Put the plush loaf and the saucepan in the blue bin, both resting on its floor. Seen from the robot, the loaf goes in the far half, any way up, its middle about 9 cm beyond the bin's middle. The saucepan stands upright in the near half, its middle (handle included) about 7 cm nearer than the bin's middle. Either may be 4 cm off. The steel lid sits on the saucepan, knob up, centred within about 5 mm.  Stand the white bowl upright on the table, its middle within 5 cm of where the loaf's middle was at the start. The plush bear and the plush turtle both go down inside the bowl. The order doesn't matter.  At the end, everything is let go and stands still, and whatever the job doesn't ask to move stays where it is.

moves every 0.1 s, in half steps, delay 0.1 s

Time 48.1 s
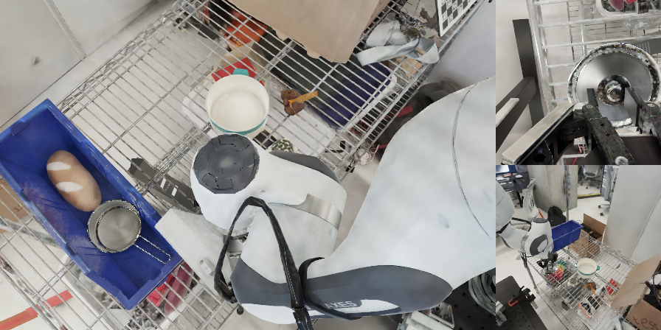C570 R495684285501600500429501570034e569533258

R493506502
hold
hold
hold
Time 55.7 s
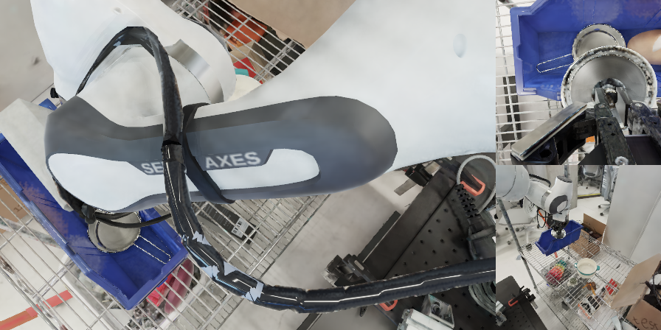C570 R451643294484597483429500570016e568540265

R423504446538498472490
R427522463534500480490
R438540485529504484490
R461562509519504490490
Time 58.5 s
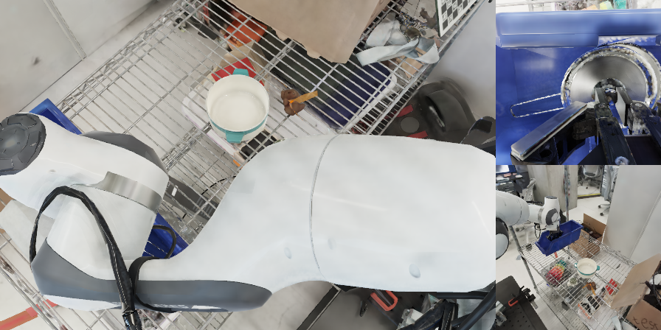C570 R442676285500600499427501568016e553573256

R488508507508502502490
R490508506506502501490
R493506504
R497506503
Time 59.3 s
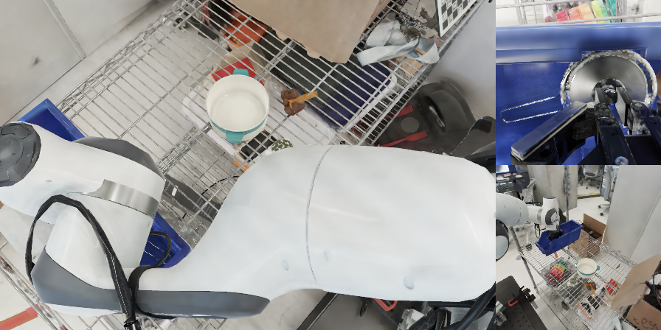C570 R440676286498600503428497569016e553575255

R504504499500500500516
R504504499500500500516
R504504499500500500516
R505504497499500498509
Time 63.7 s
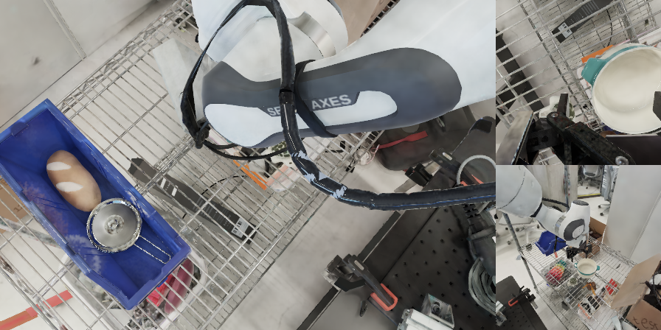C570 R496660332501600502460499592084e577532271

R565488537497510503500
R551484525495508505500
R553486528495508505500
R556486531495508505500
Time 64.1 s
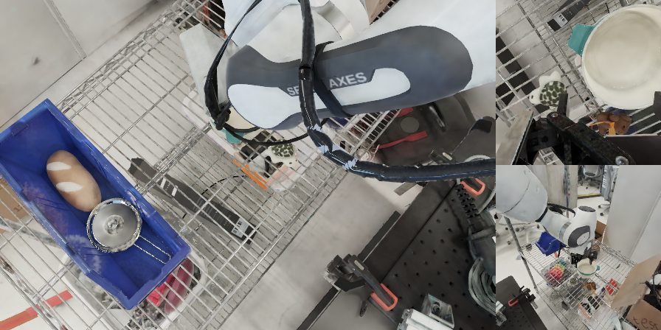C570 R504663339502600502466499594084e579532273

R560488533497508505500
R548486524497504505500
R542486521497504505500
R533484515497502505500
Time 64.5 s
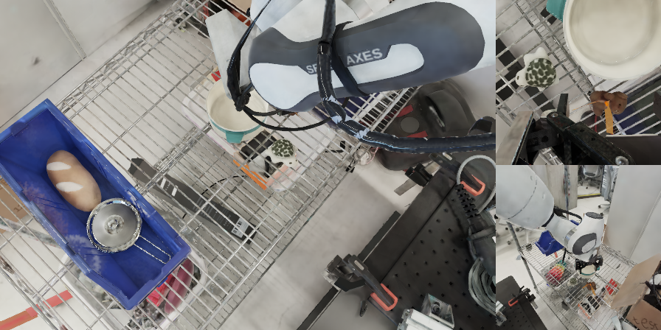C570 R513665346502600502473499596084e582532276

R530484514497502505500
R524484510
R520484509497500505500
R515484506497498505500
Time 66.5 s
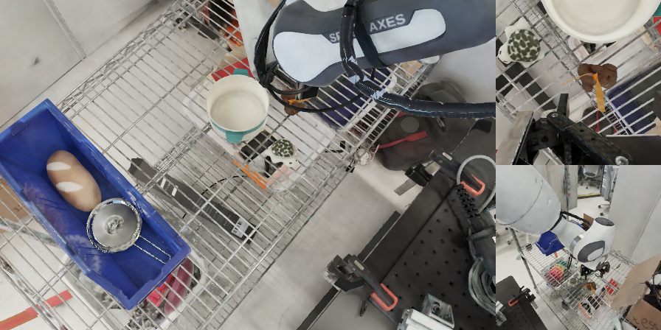C570 R521664353501600501477500597084e585531278

R501502496
hold
hold
hold
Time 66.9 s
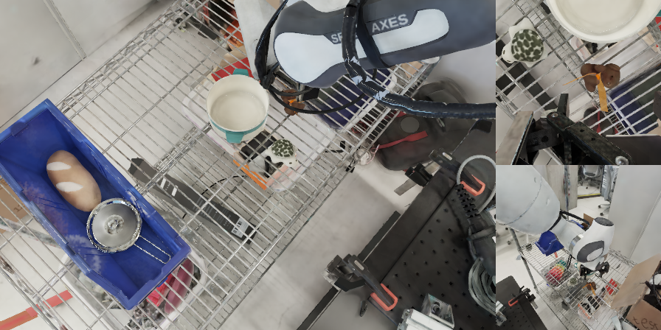C570 R522664352501600500476500597084e585531278

hold
R502530500
R502560500500502500500
R500568502
R497580505502502500493
R494578509502502500493
R491570510502502500494
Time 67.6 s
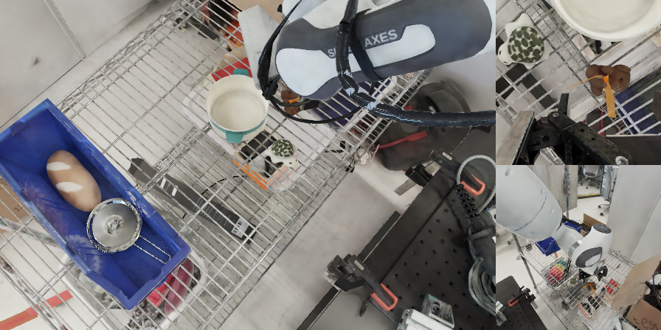C570 R523670351501600499477501597082e584533280

R489560512
R486544515
R485538517
R483534518
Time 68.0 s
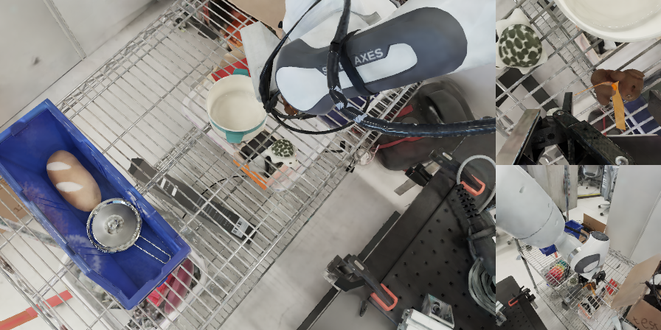C570 R524679350502600499478501597076e582537282

R484534517
R485534517
R485536517
R485536517
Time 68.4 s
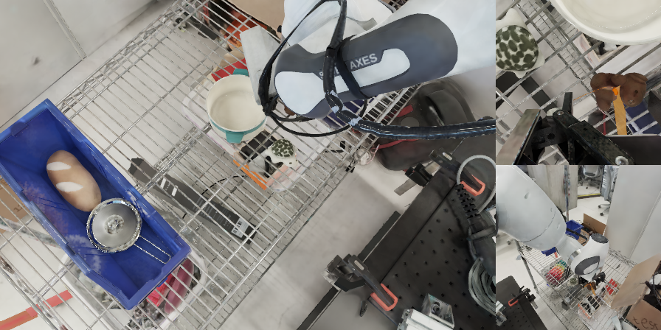C570 R524681350502600499478501597076e581539282

R486532515
R486526515
R486520515
R486516515
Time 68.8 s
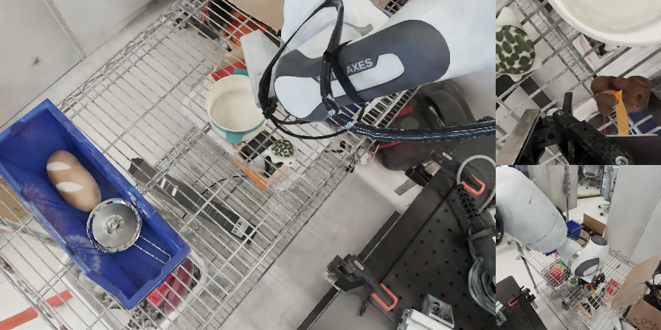C570 R524684350502600499478501597076e580541283

R486514515
R486514513
R492512508
R495508505
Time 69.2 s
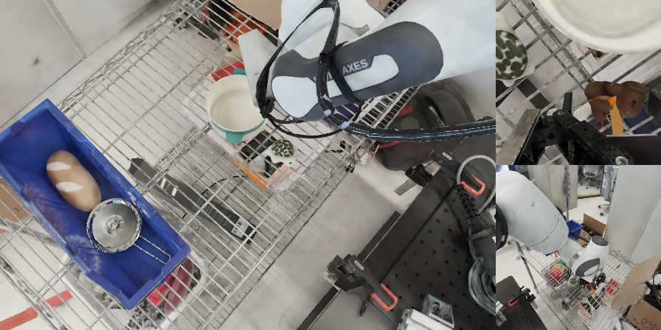C570 R523686351501600500478501597076e580543284

hold
hold
R500496498
R502496499
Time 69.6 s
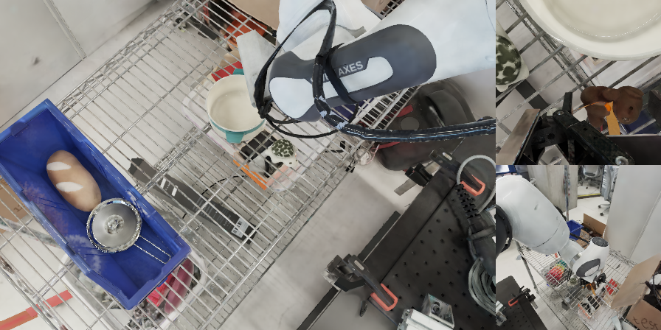C570 R522687352501600500478500597076e579544284

R503496497
R503496497
R503496497
R503496497
R503496497
R503496497
R503496497
R503496497
R503496497
R503496497
R503496497
R503498497
R503498497
R503500497
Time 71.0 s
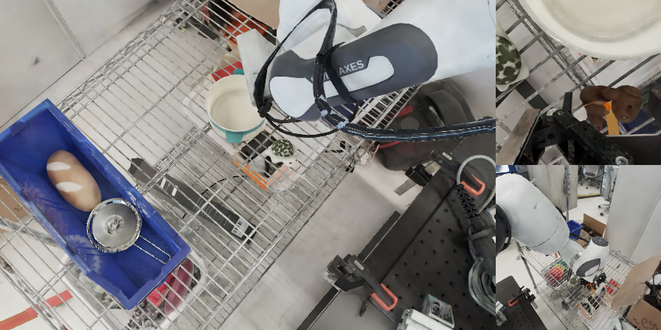C570 R522686352501600500478500598076e579544284

hold
hold
hold
hold
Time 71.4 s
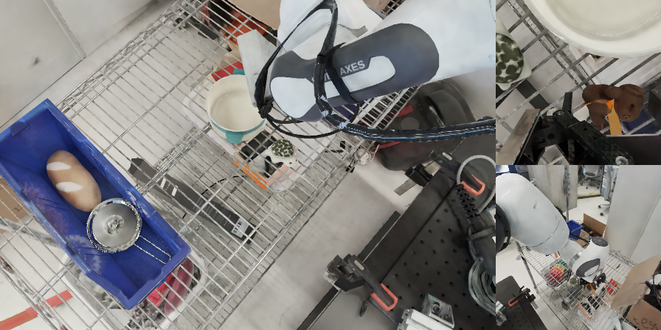C570 R522686352501600500478500598076e580543284

hold
R500500502500502500460
R500500502502502500460
R500500502500502500460
R500500500500500500460
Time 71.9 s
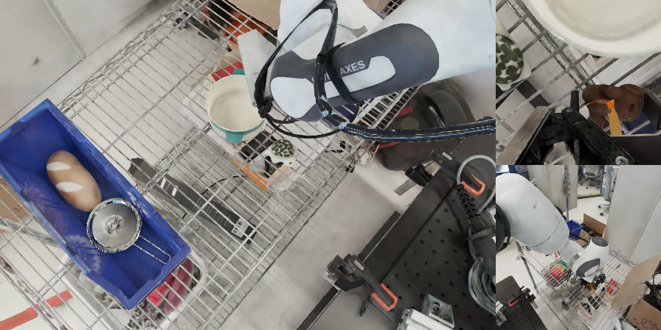C570 R522686352501600500479500598059e580543284

R500500500500500500460
R500500500500500500460
R500500500500500500460
R500500500500500500460
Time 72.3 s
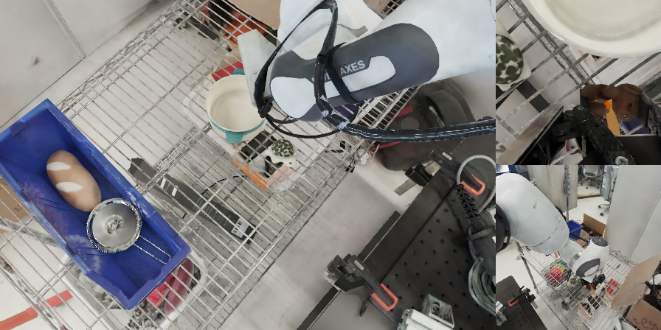C570 R522686352501600500479500598048e580543284

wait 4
R500458500500490500490
R500416500500480500490
R499380498500470500490
R500360494500464498490
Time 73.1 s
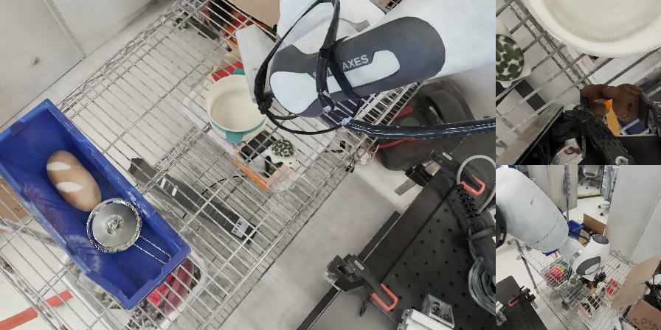C570 R521681353500600501476499597048e581541283

R477378484499462498490
R458404477499460496490
R436446474499464496490
R423476479499466496490
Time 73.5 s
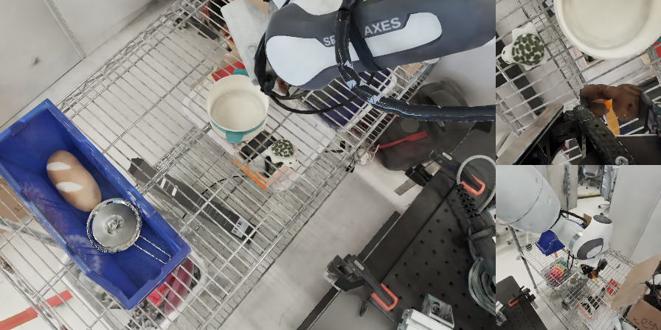C570 R517664352499600501463499593048e585531279

R417496485499470496490
R417516496499472496490
R419532502501472496490
R439558512501478494490
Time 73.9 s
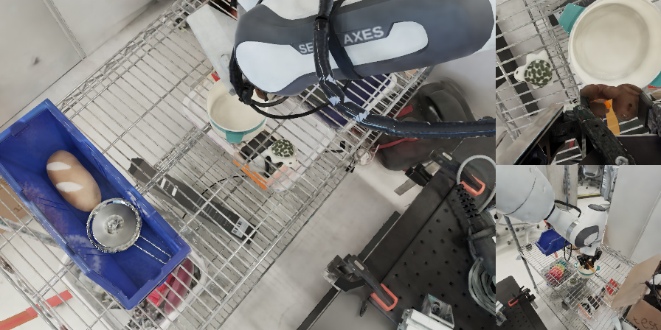C570 R504658345499600500450499587048e582532277

R459578517501484494490
R477588519501488494490
R486584521501490496490
R486572523502492499490
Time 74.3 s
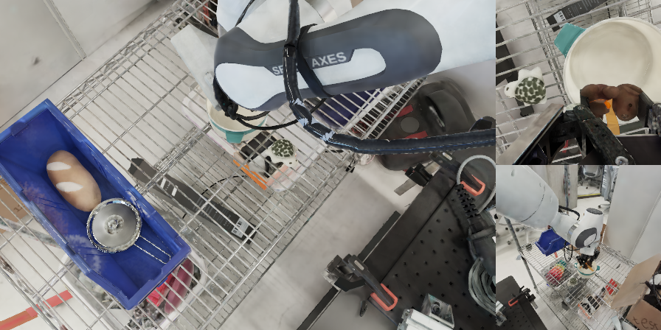C570 R499667344500600499446501584048e578539278

R485550525504492499490
R485542525504492501490
R486536523504492501490
R488536524504492501490
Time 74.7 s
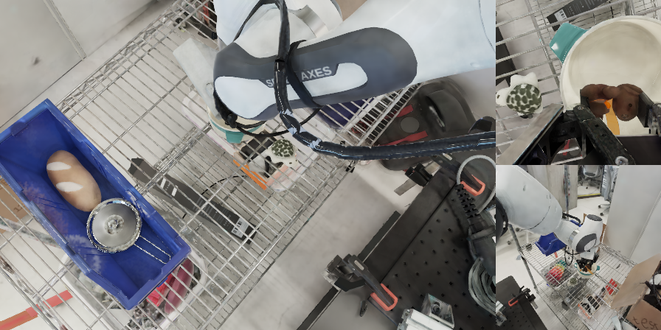C570 R499673344501600498445502584048e576544280

R488536522504494501490
R488536522504494501490
R488536522504494501490
R488536522504494501490
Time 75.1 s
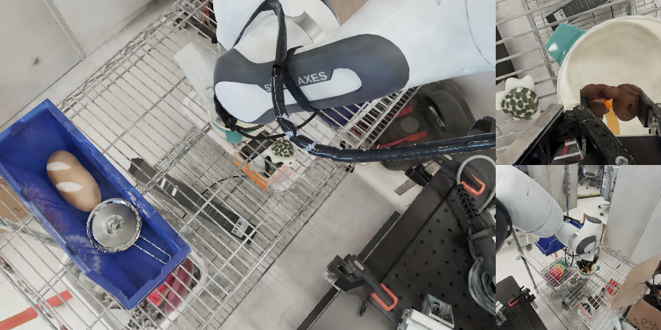C570 R499677344501600499445502584048e575546281

R488532522504494501490
R491526520504494501490
R491522520504494501490
R491518520504494501490
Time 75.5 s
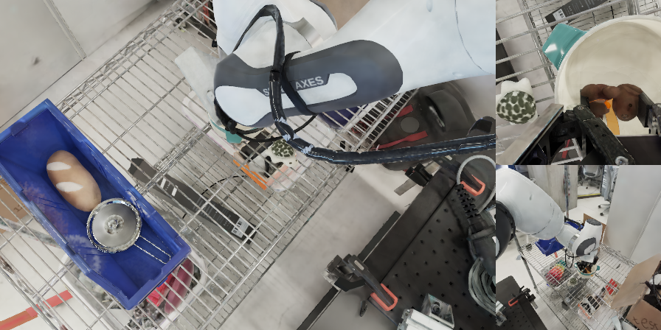C570 R499679344501600499445502584048e574547281

R491516520504494501490
R491516520504494501490
R491516520504494501490
R493516519504494501490
R495512513
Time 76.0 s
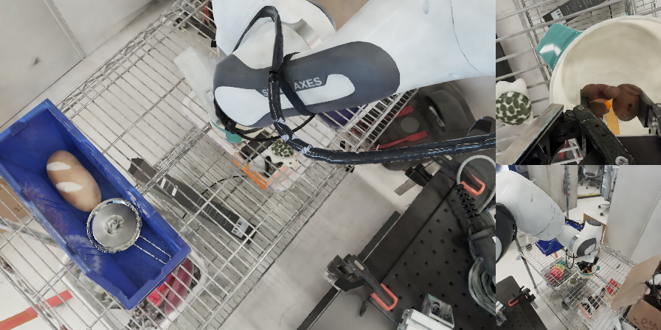C570 R498680346501600499444501583048e574548282

R496506507
hold
hold
R500496498
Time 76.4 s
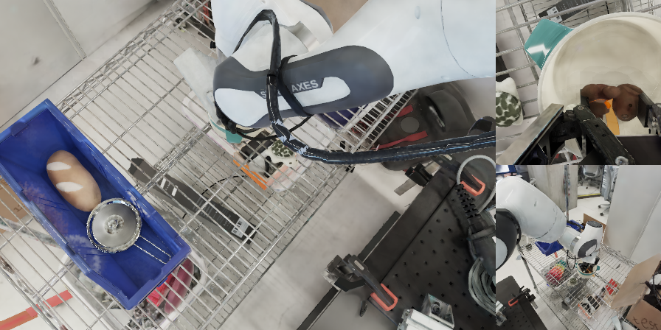C570 R498682347500600501443500582047e574551282

R501496496
R503498497
R503498497
R503498497
R503498497
R503498497
R503498497
R503498497
R503498497
R503498497
R503498497
R503498497
R503498497
R503498497500500498514
R503498497500500498512
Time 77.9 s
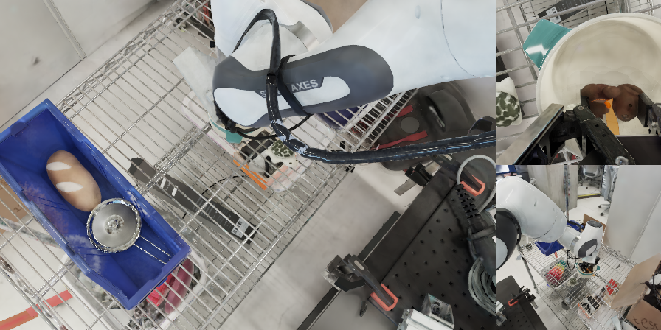C570 R497681347500600501443499582047e574551282

R503498497500500498512
R501496496500500500507
R500496498
hold
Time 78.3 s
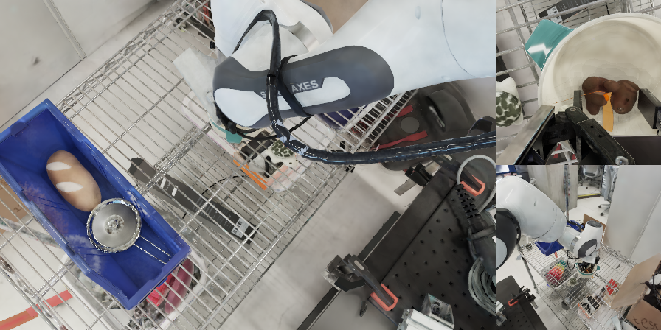C570 R498681347500600501443500582059e574550282

hold
hold
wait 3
R500470500
R500440500
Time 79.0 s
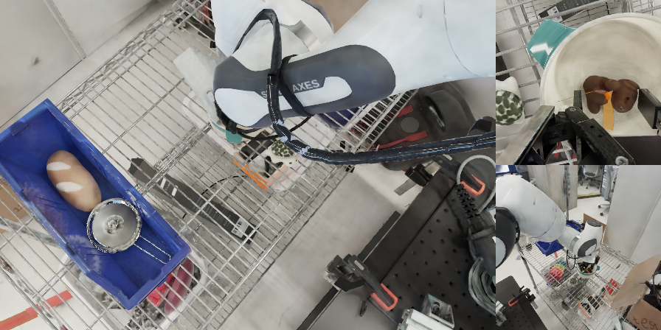C570 R498681347500600501443500582059e574549282

R503416495
R509402488499496498500
R522418468500488498490
R532440456502482500490
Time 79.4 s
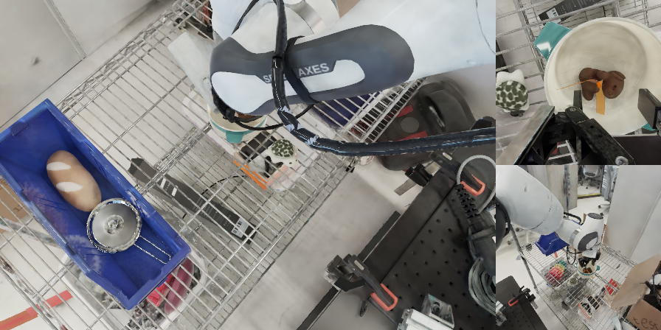C570 R497670347500600502442499581058e576543280

R534464453502480500492
R534480455501482502488
R528490464503482503488
R524494471503484505490
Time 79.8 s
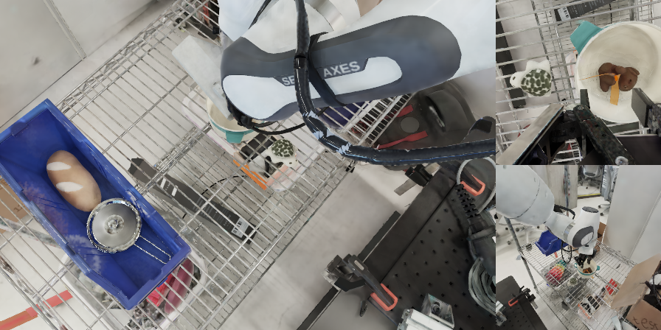C570 R501664341500600501436499577043e579535276

R518494478503486505500
R513494483503488505500
R509492488503488505500
R509492490505488505500
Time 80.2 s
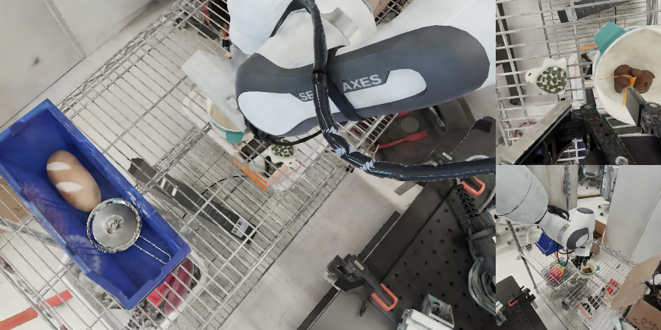C570 R504663336500600502431499572037e582531274

R509492490505490505500
R506494493503492505500
R502494499503494505500
R499496504503496505500
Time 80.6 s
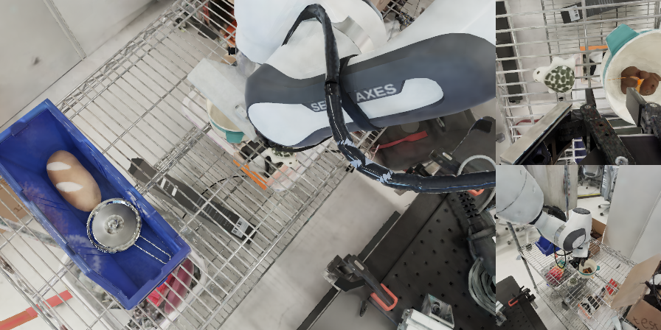C570 R506663334499600503428498570037e583528273

R496496507
R494498509
R494498509
R496498509
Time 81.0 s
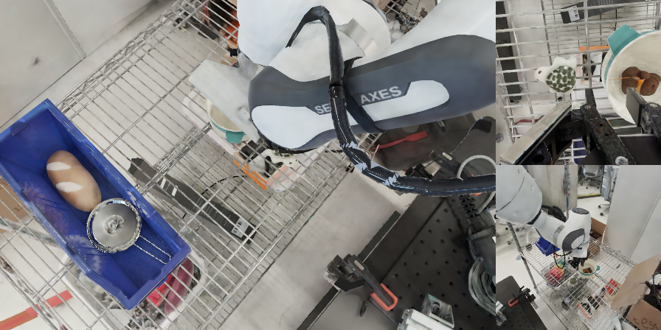C570 R506662334499600503428497569037e583528273

R499500506
R499500504
hold
hold
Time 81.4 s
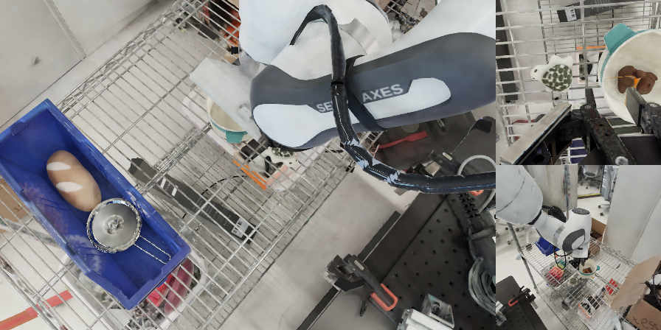C570 R506662335497600504427495569037e584528273

hold
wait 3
R500524502500500500490
R500544502500500500490
R499558504500500500491
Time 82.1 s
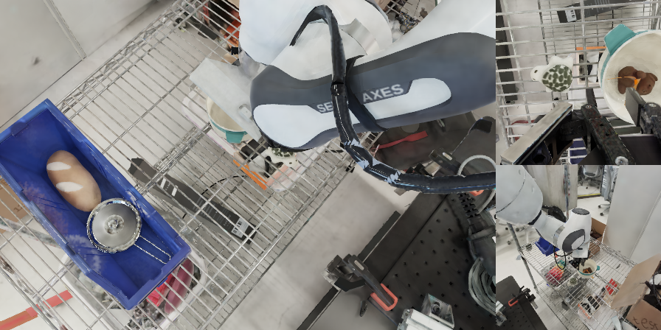C570 R506663334497600504427495569031e583528273

R499564506
R496552507
R494544509
R493536511
